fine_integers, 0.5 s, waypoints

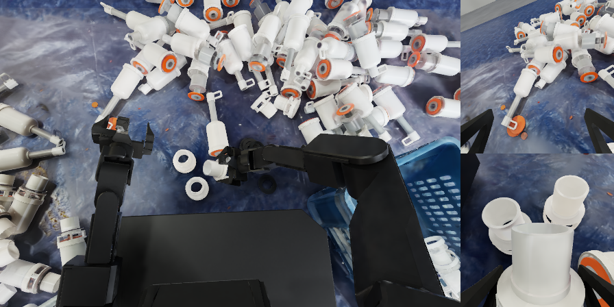R 340 -23 89, -2 77 -63, 100 1 -2, 80. L 435 224 286, 92 0 -39, -12 -95 -29, 99. Camera 162 -11 955, 26 -6 -96, -4 -100 5
33985,-2325,8887,-16898,-16836,-7810,7954,43536,22405,28574,-24521,3851,-16220,9936

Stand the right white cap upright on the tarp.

33722,-955,8361,-16236,-16949,-8138,7726,43536,22405,28574,-24521,3851,-16221,9934
